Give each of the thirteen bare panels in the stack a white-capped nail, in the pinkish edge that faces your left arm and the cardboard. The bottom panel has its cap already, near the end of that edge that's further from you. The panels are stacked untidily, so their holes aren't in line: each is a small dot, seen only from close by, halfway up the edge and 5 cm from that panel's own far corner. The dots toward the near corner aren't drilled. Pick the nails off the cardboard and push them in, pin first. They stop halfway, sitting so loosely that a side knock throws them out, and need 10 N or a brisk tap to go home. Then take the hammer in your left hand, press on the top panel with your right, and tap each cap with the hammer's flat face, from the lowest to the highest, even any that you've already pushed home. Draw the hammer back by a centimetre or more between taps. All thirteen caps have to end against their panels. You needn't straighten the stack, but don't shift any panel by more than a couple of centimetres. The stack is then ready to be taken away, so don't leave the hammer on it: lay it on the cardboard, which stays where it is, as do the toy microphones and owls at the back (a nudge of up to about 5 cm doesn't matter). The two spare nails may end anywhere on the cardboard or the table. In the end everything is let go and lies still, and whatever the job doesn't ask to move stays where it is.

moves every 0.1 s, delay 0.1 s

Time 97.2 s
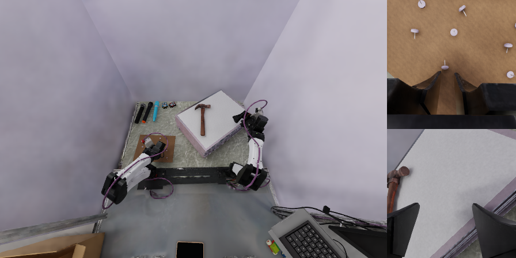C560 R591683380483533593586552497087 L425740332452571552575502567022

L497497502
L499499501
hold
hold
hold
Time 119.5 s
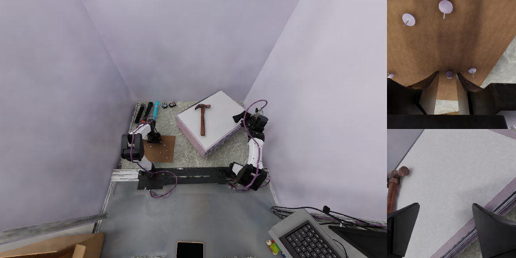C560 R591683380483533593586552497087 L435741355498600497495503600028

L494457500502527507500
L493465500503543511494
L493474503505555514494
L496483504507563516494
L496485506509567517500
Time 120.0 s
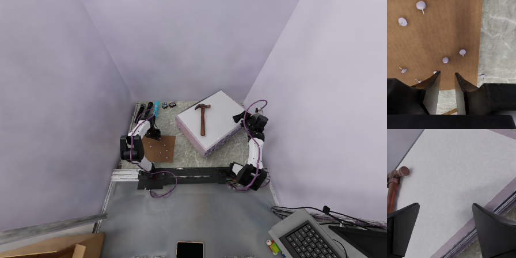C560 R591683380483533593586552497087 L435732357490599502535501594023

L496483511514568516500
L496484513517569515500
L497487509518570513500
L498488508518570511500
L501489508519571508500
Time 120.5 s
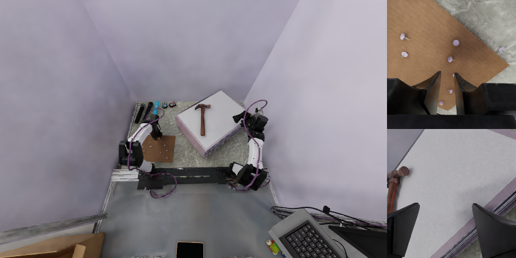C560 R591683380483533593586552497087 L434729357489596525590499543022

L505488508520573505500
L508489506521574501500
L508489505522574498500
L509487507524573495500
L511486509526574493500
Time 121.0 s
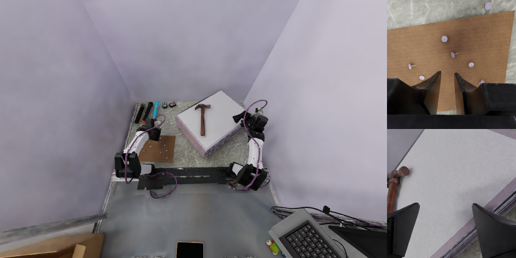C560 R591683380483533593586552497087 L434728354517590539594497466022

L511486510526573492500
L511487507526573491500
L510489504521570490500
L509486504518567488500
L507491508515558487500
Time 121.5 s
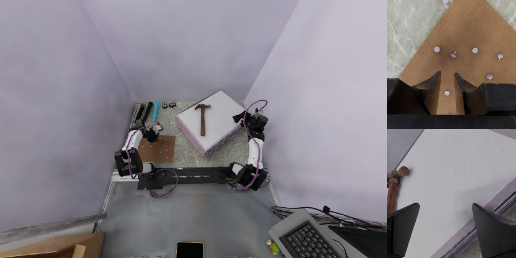C560 R591683380483533593586552497087 L432728356552581528547501412022

L506498509511550486500
L512512504507535487500
L517521499504522489500
L522520493502512491500
L523518490500507492500
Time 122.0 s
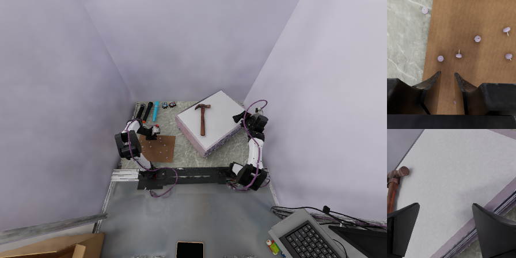C560 R591683380483533593586552497087 L432734359566574508510501401022

L521514491500505493500
L518508494501504493500
L513502498502502494500
L511499499502502494500
L511498499502502494500
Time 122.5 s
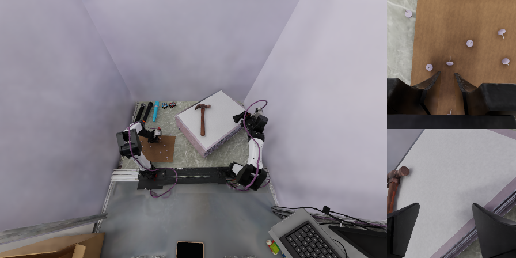C560 R591683380483533593586552497087 L434739356568573504508499400022

L511498499501502494500
L511498499501502494500
L511497499501502494500
L510497499502501495500
L507497498501501496500
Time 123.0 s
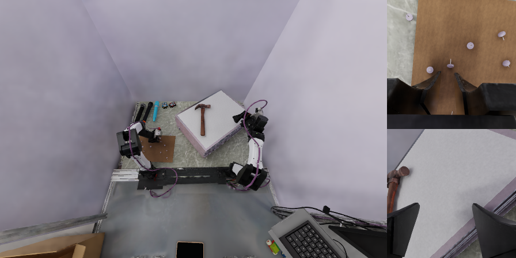C560 R591683380483533593586552497087 L436739357570571504507499400022

L504498498
L501498501
hold
hold
hold
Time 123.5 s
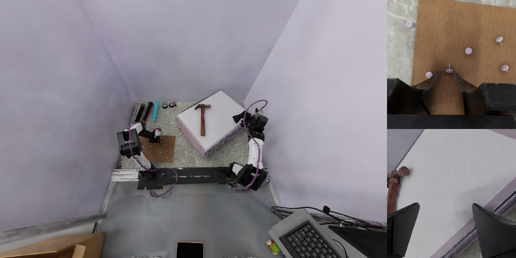C560 R591683380483533593586552497087 L438738356572569504506500400022

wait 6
L501504499
L503510499
L504512499
L503513499
L502511499
L500509500
L500509499
L501508498
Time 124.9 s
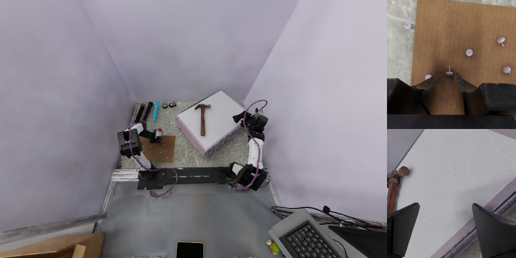C560 R591683380483533593586552497087 L438740356572569504505501400022

L501508498
L500507498
L500504500
hold
hold
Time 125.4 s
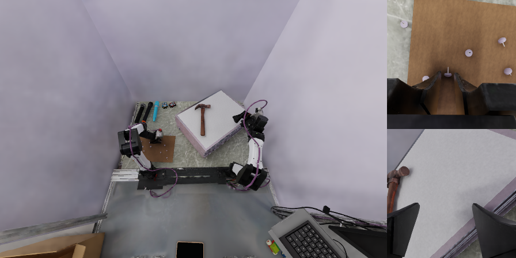C560 R591683380483533593586552497087 L439742356572569504506500400022

hold
hold
hold
L500500499500500500494
L500500499500500500494
L500500499500500500489
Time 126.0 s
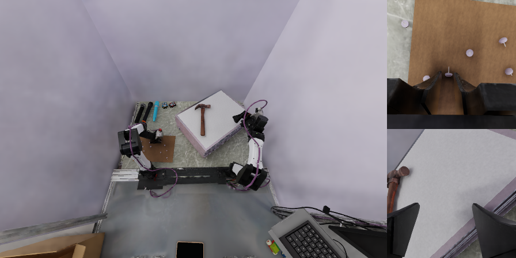C560 R591683380483533593586552497087 L439742356572569504506499400017

L500500500501500501491
L500500501501500501492
L499500501501500501494
L499500501501500501495
L499500501501501501495
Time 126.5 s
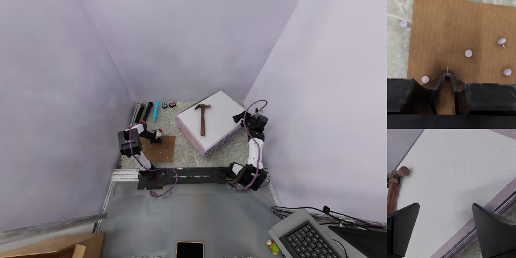C560 R591683380483533593586552497087 L439742356572569504506499400010

L500490499500500500504
L501480498498500500500
L506460516502491495500
L512440535505482491500
L522434547509477487500
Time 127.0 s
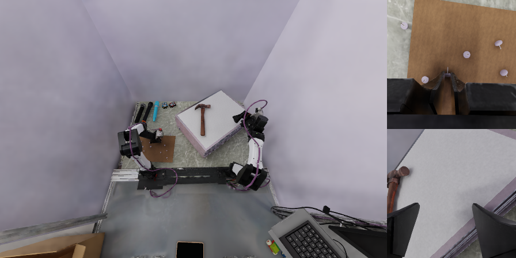C560 R591683380483533593586552497087 L439737357572569507511499401010

L532437549511476483500
L536451541509478481500
L534464535507479481500
L529474529506481482500
L525477530507482483500
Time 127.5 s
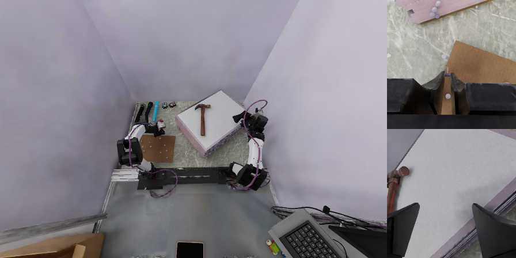C560 R591683380483533593586552497087 L451724369576557532536504407010

L523476531510483484500
L521475533512484485500
L520476532513485486500
L518476534514484488500
L517481533513483489500
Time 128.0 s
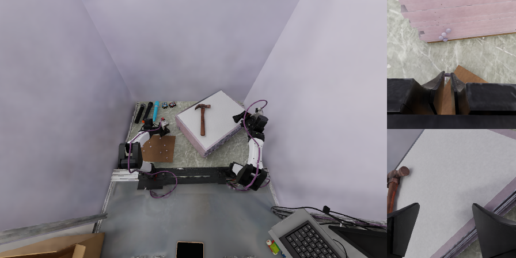C560 R591683380483533593586552497087 L460723374577544547552501414010

L518484533512482490500
L518494525507487493500
L518504518502492495500
L515504518501494497500
L514501521502495499500
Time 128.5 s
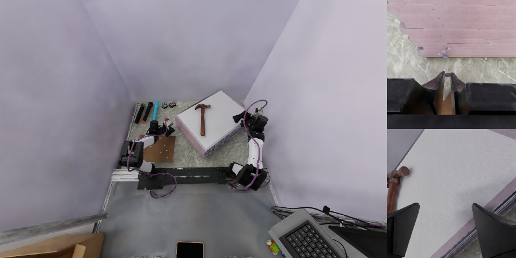C560 R591683380483533593586552497087 L469727377575538554560497420010

L511494523504496499500
L509490525506496499500
L505485526507496499500
L505481527508497499500
L503480525509497499500
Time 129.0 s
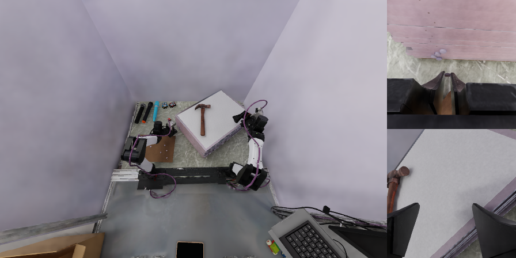C560 R591683380483533593586552497087 L473730377574540554561494421010

L502481524509497499500
L501483521508497499500
L501483520507498499500
L501484519507498499500
L500484519507498500500
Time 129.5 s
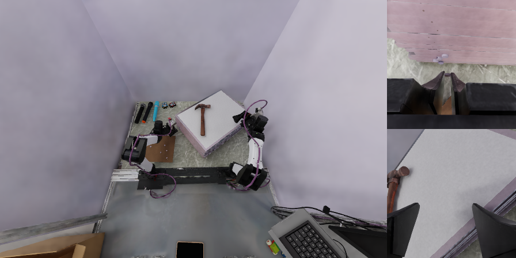C560 R591683380483533593586552497087 L473729379574539555561495421010

L500485517507498500500
L500489512505499500500
L500495506
hold
hold
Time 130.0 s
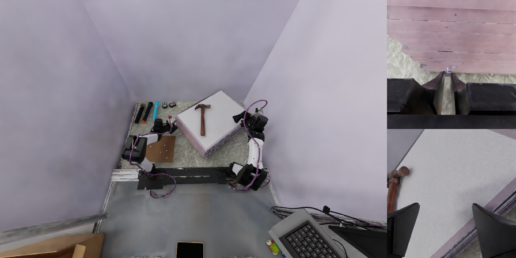C560 R591683380483533593586552497087 L473725384573536558563500422010

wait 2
L502501500
L504501501
L504500502
L503499502
L501499501
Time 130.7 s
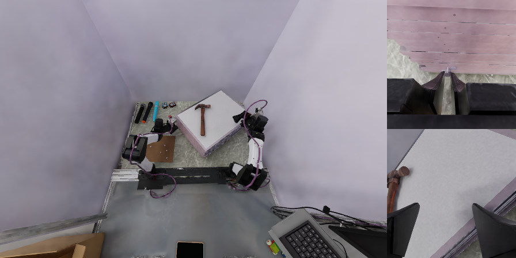C560 R591683380483533593586552497087 L474725384573536558562500422010

hold
hold
hold
L501500500
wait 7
L503500502
L505500503
L504500503
L502500502
hold
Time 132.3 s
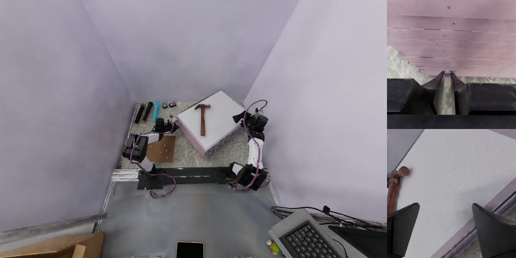C560 R591683380483533593586552497087 L476726385573536558562500422010

hold
hold
L504499503500500500490
L508500506
L511500508
L512499509
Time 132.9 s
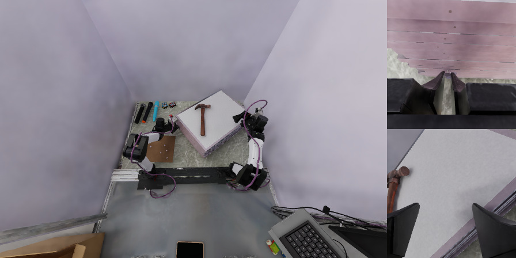C560 R591683380483533593586552497087 L476726386573536558563499422010

L511499508
L500500500500500500491
L500500500
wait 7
L500500500500500500514
L500500500500500500510
L500500500500500500509
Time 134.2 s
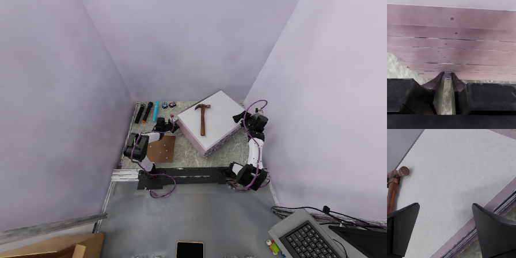C560 R591683380483533593586552497087 L476726386572537559563499423020

L502500498
L502500498
L502500498
L502500498
L502500498
L499498495500502500500
L496496491500503500500
L485495482498502504500
L474494473495500508500
L470494466491498514500
L467499462488496517500
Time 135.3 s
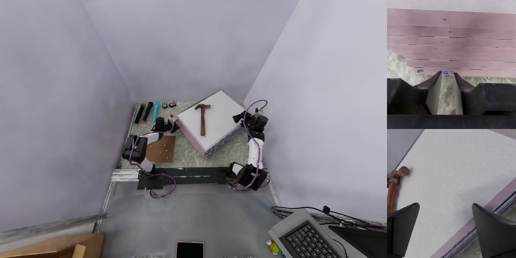C560 R591683380483533593586552497087 L474721383572539557562500422020

L470510459482496521500
L471514459479495524500
L471512459478495526500
L471511455478495528500
L467513447476494531500
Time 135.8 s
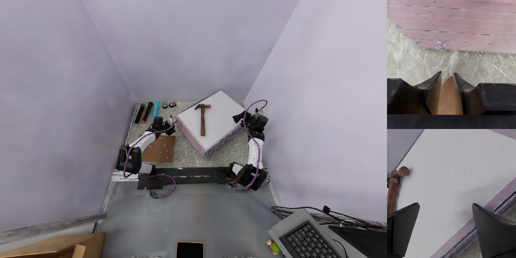C560 R591683380483533593586552497087 L468720371559563550565500424020

L463515442473493533500
L460517434470492537500
L457519429467492539500
L459524426466494539500
L460530427465494538500
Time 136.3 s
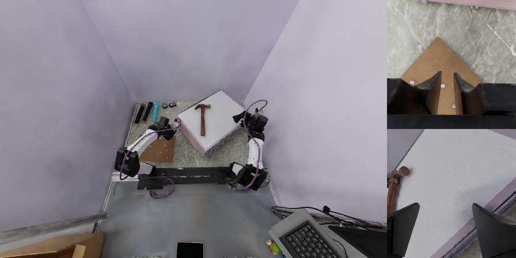C560 R591683380483533593586552497087 L462724353530591529567502425020

L467536444472496530500
L474535462481497522500
L478531475488497515500
L478531477491498512500
L480525478492498509500
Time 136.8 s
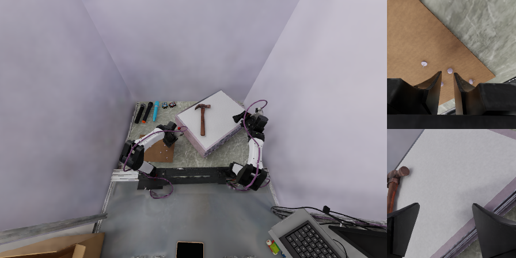C560 R591683380483533593586552497087 L458735341509599507567500426020

L482519482493499508500
L485511486495499506500
L486508488496499506500
L485507487496499506500
L485506487495499506500
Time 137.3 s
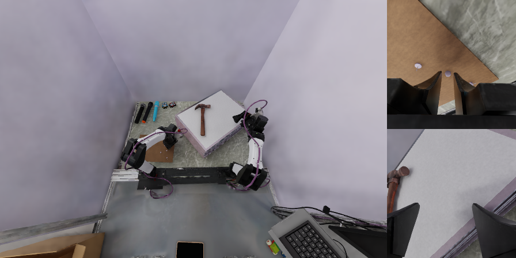C560 R591683380483533593586552497087 L457738340508600506568499426020

L485506486495499506500
L485506487495499506500
L486505487495499506500
L489503491497499504500
L493501493498500503500
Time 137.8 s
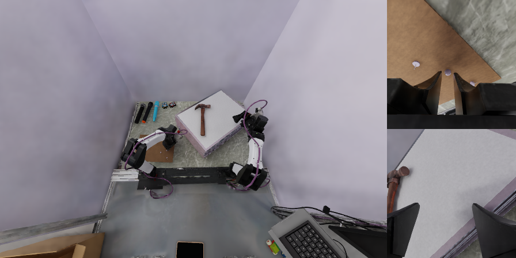C560 R591683380483533593586552497087 L455740338504600504568500426020

L496500495
L498499497
hold
hold
hold
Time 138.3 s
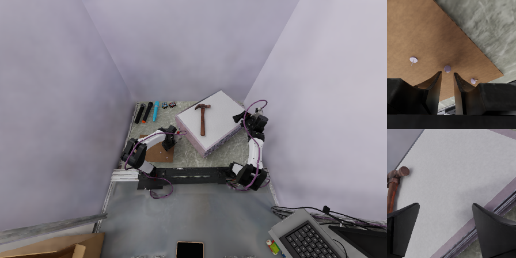C560 R591683380483533593586552497087 L453740336502600502568500426020

L501499501
L501499501
hold
L501499501
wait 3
L501504502
L500509502
L500511502
L501512502
L502509504
L502507505
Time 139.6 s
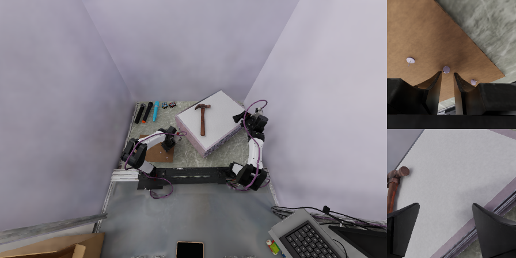C560 R591683380483533593586552497087 L453742335502600502568500426020

L501506504
L501506503
L500505502
L500505502
L500505502
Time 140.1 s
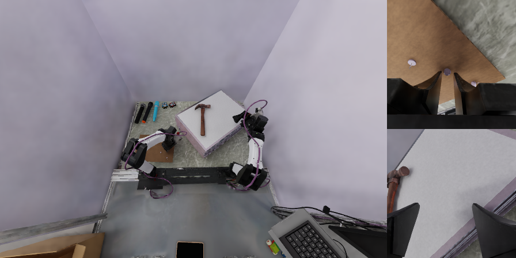C560 R591683380483533593586552497087 L453742336502600502568500426020

L500504501
L500502501
hold
hold
hold
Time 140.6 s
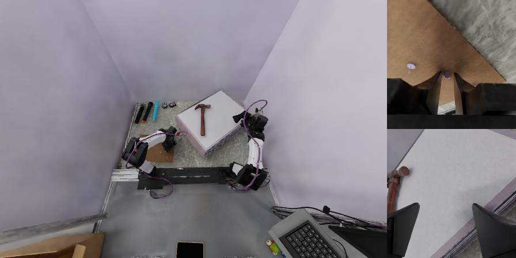C560 R591683380483533593586552497087 L454743336502600502568500426020

L500500500500500500494
L500499500500500500494
L500499500499500500490
L500499500500500500492
L500500500500500500493
L500499501500500500494
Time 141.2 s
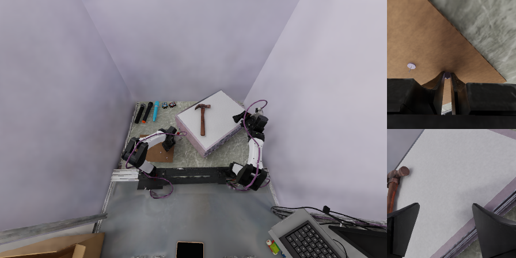C560 R591683380483533593586552497087 L453743336502600502568500426010

L500499500500500500495
L500499500500500500495
L500499501500500500504
hold
hold
hold
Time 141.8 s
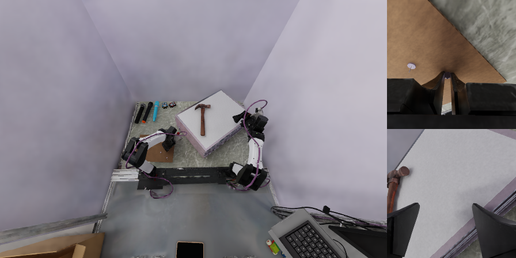C560 R591683380483533593586552497087 L453743336502600502568500426010

L500494501500502500500
L499488500499503500500
L499482502500520500500
L499477504501537500500
L501481502501557500500
L502485499501571500500
L505489496501581500500
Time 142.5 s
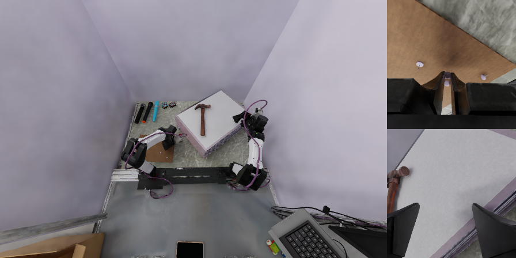C560 R591683380483533593586552497087 L452739338502600501534501406010

L505493494500586500500
L503496490499587501500
L501499487498588502500
L503502490499576501500
L504504492501563500500
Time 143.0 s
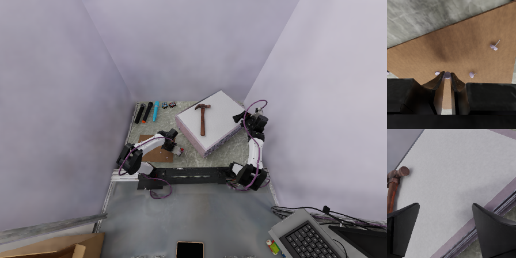C560 R591683380483533593586552497087 L453737338502600502442503419010

L503511491500542499500
L502516490498526499500
L501516490497514500500
L501514491497508500500
L501511492497505500500
